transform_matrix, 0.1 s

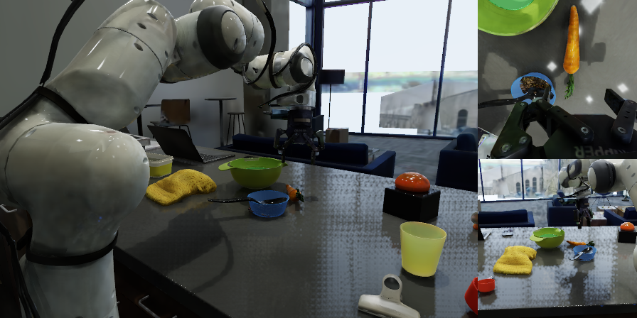R 700 77 124, -20 -9 -98, 68 -73 -7, 88. Camera -135 -419 362, 73 64 -23, 66 -75 -2
matrix: 0.702 0.684 -0.199 0.700 0.681 -0.727 -0.094 0.077 -0.209 -0.069 -0.975 0.124; gripper: 0.088

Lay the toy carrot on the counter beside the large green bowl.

matrix: 0.702 0.684 -0.199 0.700 0.681 -0.726 -0.094 0.077 -0.209 -0.069 -0.975 0.124
